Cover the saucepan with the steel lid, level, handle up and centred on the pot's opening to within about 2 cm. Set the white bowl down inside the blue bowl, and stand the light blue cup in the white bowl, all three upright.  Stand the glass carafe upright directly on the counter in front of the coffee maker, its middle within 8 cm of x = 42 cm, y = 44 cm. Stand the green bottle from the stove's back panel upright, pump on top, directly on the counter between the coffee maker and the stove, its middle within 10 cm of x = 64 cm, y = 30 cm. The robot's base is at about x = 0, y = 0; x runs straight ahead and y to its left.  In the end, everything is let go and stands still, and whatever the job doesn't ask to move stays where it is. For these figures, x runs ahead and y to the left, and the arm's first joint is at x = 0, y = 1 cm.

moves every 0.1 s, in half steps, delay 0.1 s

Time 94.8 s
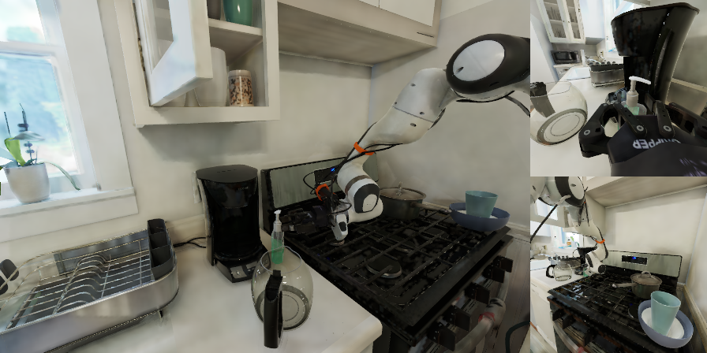C513 R507580416402512487487501599055e618475373

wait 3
R518496503
R536490506
R563478509502500499508
R581466508500498500508
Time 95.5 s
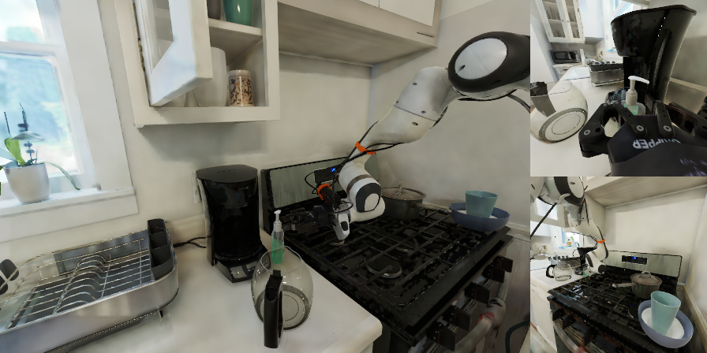C513 R509579417402512488488501599056e620474372

R594454505501496502522
R599446499501494502515
R587448494498494501521
R574454491497494499512
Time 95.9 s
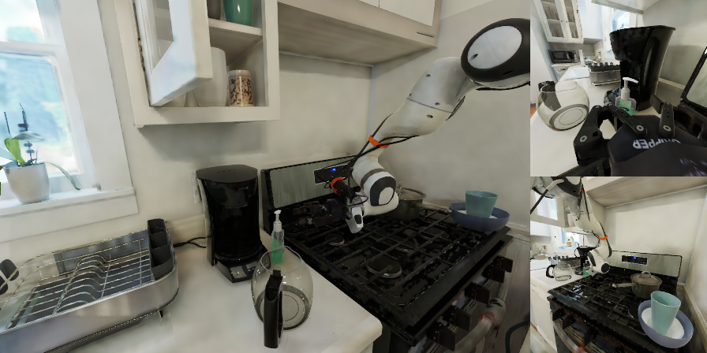C513 R522574420401512490490499599077e625469369

R546468487496492500508
R523480484496492500500
R509490483496492500500
R502496485496492500500
